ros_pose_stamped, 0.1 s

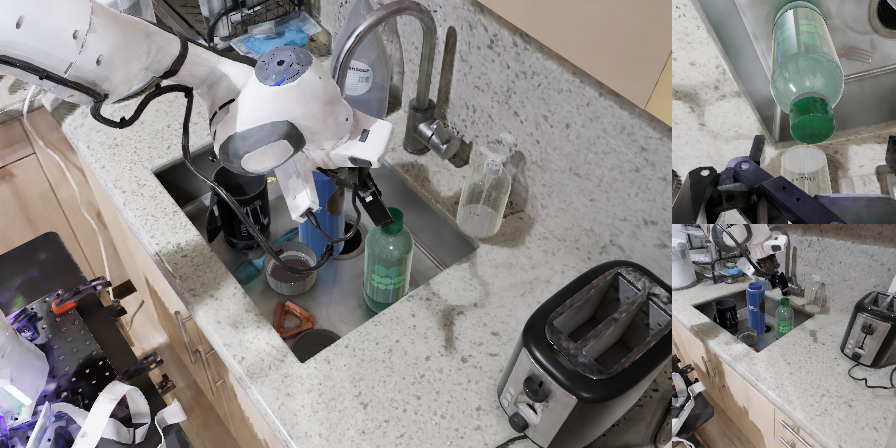R 613 -220 137, 38 -14 -91, 34 94 0, 88. Camera 112 -736 969, 39 49 -78, 78 -62 0
pose: {position: {x: 0.6130, y: -0.2200, z: 0.1367}, orientation: {x: 0.169, y: 0.963, z: -0.038, w: 0.206}}
gripper: {position: 0.0883}

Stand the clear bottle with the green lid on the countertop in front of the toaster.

pose: {position: {x: 0.6188, y: -0.2255, z: 0.1365}, orientation: {x: 0.164, y: 0.963, z: -0.038, w: 0.210}}
